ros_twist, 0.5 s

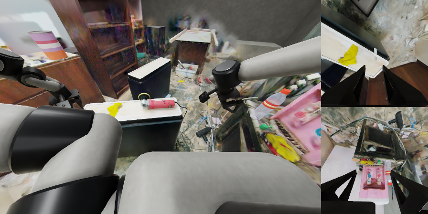R 371 -269 912, -11 -58 -81, 98 -17 -1, 89. L 377 487 857, 0 0 -100, -64 77 0, 43. Base. Camera 63 61 1202, 70 -1 -71, 0 -100 1

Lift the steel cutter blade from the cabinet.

right_twist: {linear: {x: 0.000, y: 0.000, z: 0.000}, angular: {x: 0.00, y: 0.00, z: 0.00}}
right_gripper: {position: 0.089}
left_twist: {linear: {x: 0.000, y: 0.000, z: 0.000}, angular: {x: 0.00, y: 0.00, z: 0.00}}
left_gripper: {position: 0.044}
cmd_vel: {linear: {x: 0.048, y: 0.000}, angular: {z: 0.023}}
